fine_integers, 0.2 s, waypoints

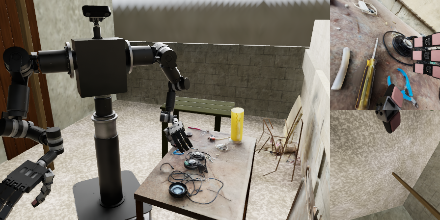R 624 -490 145, 77 13 -62, 14 -99 -4, 117, tips -37 84 167, 68 210 227, 66 239 203, 65 257 170. L 270 475 36, 31 -66 -68, -94 -34 -10, 75, tips -25 -97 158, -8 -176 184, -17 -197 158, -17 -215 129. Base. Camera 1668 -318 906, -85 41 -34, 43 90 0
62435,-49021,14490,-27416,-1655,-13175,11700,-3737,8426,16720,6823,21036,22691,6627,23881,20266,6471,25735,16993,26976,47470,3575,20823,-15218,9800,7497,-2477,-9714,15810,-787,-17619,18396,-1726,-19709,15818,-1674,-21481,12872,0,0,0

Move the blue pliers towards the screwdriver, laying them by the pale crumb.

62434,-49021,14491,-27415,-1663,-13171,11700,-3737,8447,16684,6794,21030,22688,6599,23875,20263,6453,25730,16991,26340,47150,5928,20829,-15240,9818,7459,-2510,-9724,15759,-754,-17663,18429,-1735,-19699,15811,-1677,-21476,12870,0,0,-6
